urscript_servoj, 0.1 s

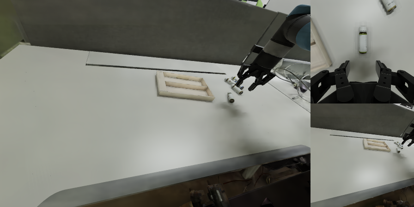R joints -212 -66 115 -139 -90 -2, 520 -163 115, 0 0 -100, -49 -87 0, 50. Camera 164 428 371, 67 -31 -67, -24 -95 20
servoj([-3.6934, -1.1604, 2.0128, -2.4242, -1.5713, -0.0372])
rq_move(105)

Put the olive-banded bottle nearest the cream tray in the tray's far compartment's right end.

servoj([-3.6944, -1.1569, 2.0122, -2.4238, -1.5715, -0.0378])
